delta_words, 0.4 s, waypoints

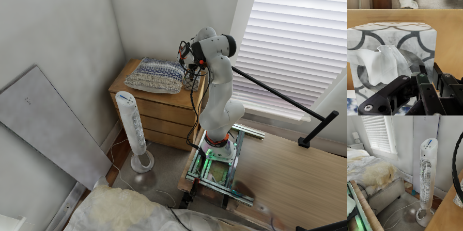R 151 988 1196, 1 100 1, -28 1 -96, 14. Camera 1118, 0 78 63, 100 0 0

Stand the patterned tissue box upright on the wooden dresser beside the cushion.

R down 2 away 1 tipaway 0 close 14
